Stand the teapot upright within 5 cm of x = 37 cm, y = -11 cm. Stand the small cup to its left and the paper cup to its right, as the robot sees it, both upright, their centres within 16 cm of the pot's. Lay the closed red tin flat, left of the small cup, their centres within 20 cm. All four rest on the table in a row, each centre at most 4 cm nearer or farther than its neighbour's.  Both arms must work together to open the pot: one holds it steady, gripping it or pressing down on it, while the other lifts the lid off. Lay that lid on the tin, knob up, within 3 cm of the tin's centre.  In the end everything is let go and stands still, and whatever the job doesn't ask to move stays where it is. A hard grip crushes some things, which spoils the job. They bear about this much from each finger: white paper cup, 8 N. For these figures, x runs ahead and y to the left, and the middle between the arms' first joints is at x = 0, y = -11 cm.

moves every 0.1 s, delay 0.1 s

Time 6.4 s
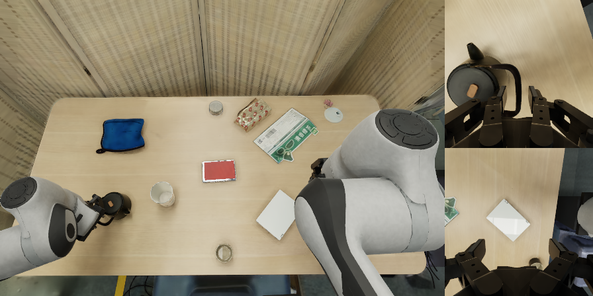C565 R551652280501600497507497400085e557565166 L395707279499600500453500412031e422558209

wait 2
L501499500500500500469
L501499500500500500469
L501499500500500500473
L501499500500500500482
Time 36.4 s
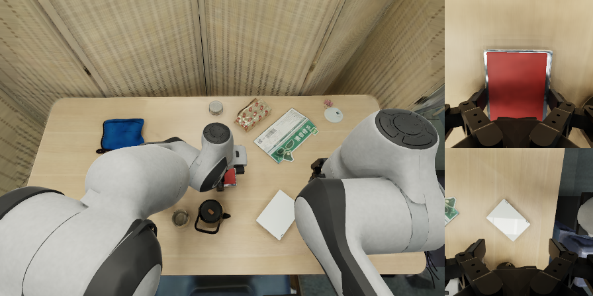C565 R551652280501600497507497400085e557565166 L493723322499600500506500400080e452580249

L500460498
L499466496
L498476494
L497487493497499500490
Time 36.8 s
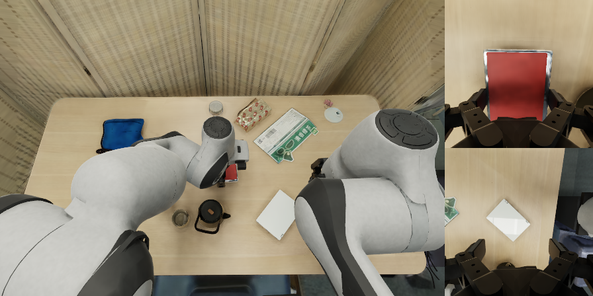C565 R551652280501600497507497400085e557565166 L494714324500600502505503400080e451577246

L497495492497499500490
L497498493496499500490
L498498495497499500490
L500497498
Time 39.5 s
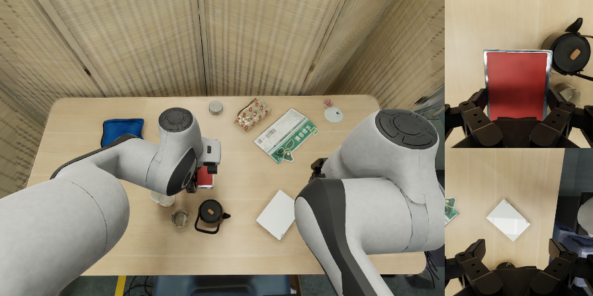C565 R551652280501600497507497400085e557565166 L471692310500600498497498400080e438561221

L460475468501503500490
L459476469501503500490
L458476469501503500490
L458477469501503500490
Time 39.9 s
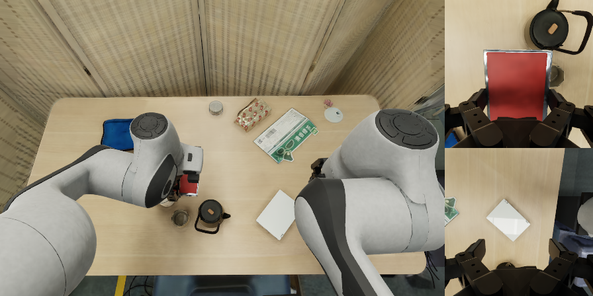C565 R551652280501600497507497400085e557565166 L459685303500600498493498400080e434558208

L458479469501503500490
L458482468502503500490
L458484468502503500490
L457490467502503500490
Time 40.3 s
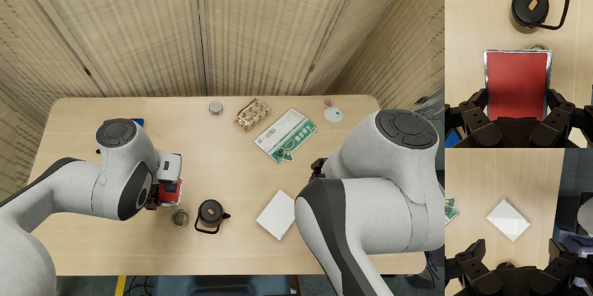C565 R551652280501600497507497400085e557565166 L447680295500600498490498401080e431557196

L456494467502503500490
L456498468502504501490
L458509470501504501490
L461517472501504501490
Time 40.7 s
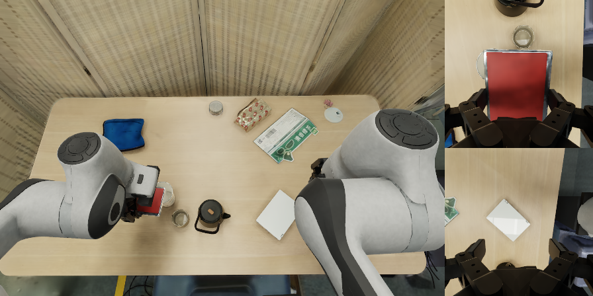C565 R551652280501600497507497400085e557565166 L435679287501600498487498401080e429557187

L469530478501504501490
L475539484502504502490
L480545489503504502490
L485550494503504502490
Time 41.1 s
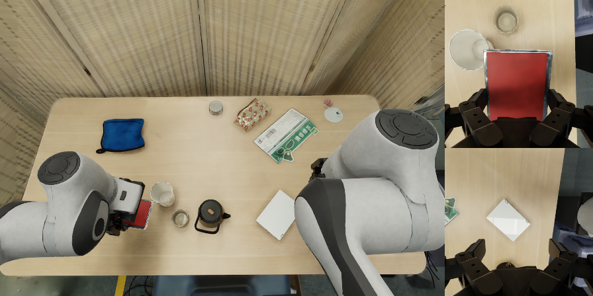C565 R551652280501600497507497400085e557565166 L428688280501600497484497401080e428557187

L488554497502504502490
L490555500501505502490
L492557502501504502490
L493555503501503501490
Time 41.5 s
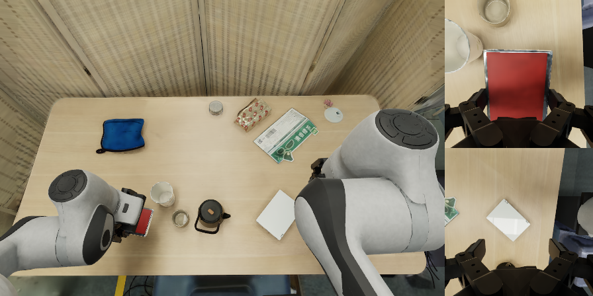C565 R551652280501600497507497400085e557565166 L425701279501600498480498402080e428557198

L495550503
L497543503
L498536505
L499530507
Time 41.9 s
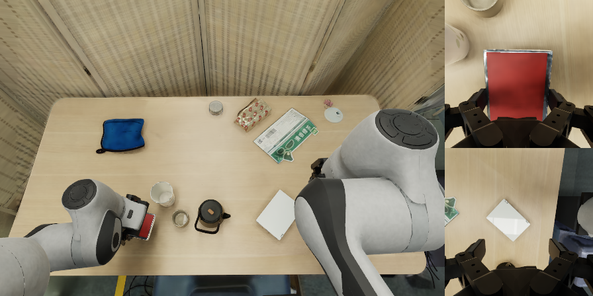C565 R551652280501600497507497400085e557565166 L424714277501600497479497402080e429559213

L500524508
L500521509
L501518509
L501516508
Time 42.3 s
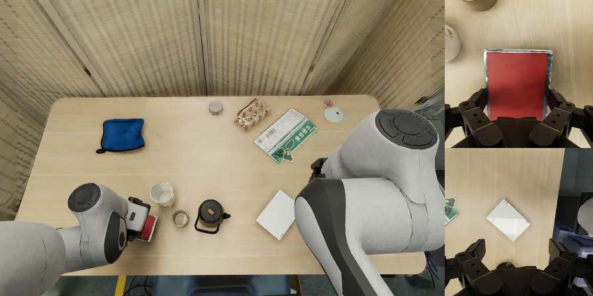C565 R551652280501600497507497400085e557565166 L424719277501600497479497402080e429561222

L501516508
L500515507
L500514507
L498511507
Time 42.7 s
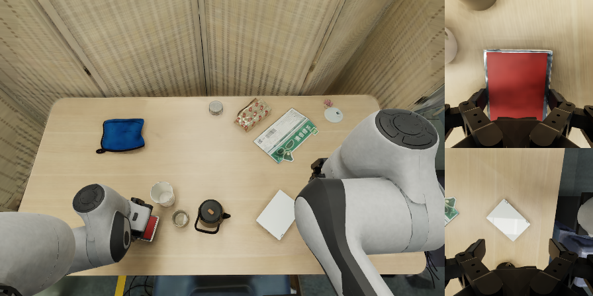C565 R551652280501600497507497400085e557565166 L425722278501600497479497402080e430562225

L497508507
L497506507
L497505507
L497505507
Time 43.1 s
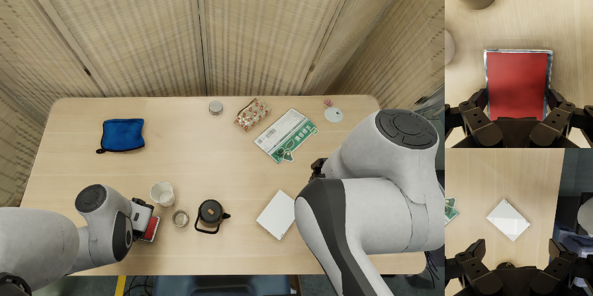C565 R551652280501600497507497400085e557565166 L424723278501600497479497402080e430563227

L498505505
L499504503
L500502502
hold
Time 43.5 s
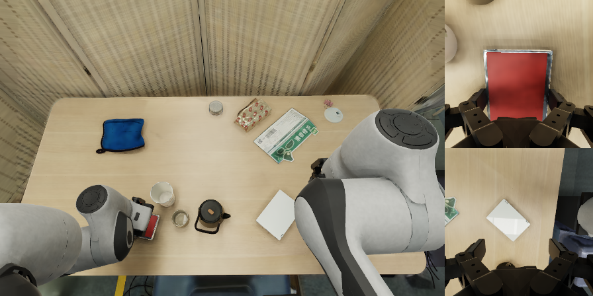C565 R551652280501600497507497400085e557565166 L424724279500600499479499402080e430563229

hold
hold
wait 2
R494507500500501503460 L500500499500500500514
R488514500500502505460 L500500499500500500505
